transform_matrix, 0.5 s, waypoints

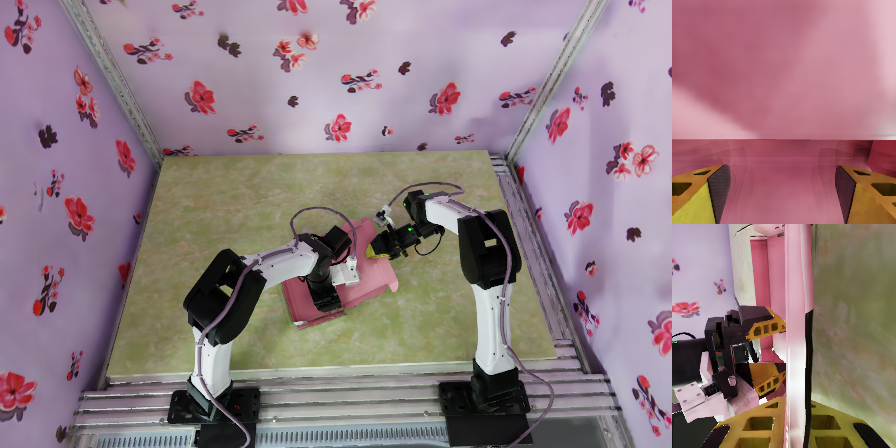R 347 -67 77, -27 87 -40, 13 -38 -91, 1. L 265 51 21, 2 -13 -99, -96 -28 1, 59. Camera -150 43 986, 55 -2 -84, -3 -100 1
right matrix: 0.954 0.130 -0.270 0.347 0.299 -0.383 0.874 -0.067 0.010 -0.914 -0.404 0.077; gripper: 0.001
left matrix: 0.283 -0.959 0.023 0.265 -0.951 -0.284 -0.126 0.051 0.127 0.014 -0.992 0.021; gripper: 0.059

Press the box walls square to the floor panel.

right matrix: 0.954 0.130 -0.270 0.347 0.299 -0.385 0.873 -0.067 0.010 -0.914 -0.406 0.077; gripper: 0.000
left matrix: 0.281 -0.959 0.038 0.267 -0.949 -0.283 -0.137 0.049 0.142 0.002 -0.990 0.022; gripper: 0.060
